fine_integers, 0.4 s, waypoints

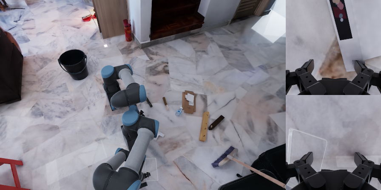R -49 -556 24, 25 -4 -97, -96 14 -26, 85. L 155 -33 26, 23 13 -96, -93 -27 -26, 85. Camera -139 -738 1451, 26 54 -80, 90 -44 0
-4853,-55644,2412,-19383,22337,-2922,8494,15462,-3251,2622,-23148,17303,-1514,8488

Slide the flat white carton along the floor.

-4845,-55640,2411,-19379,22339,-2922,8493,18389,-5479,2587,-23241,17903,-2318,8490
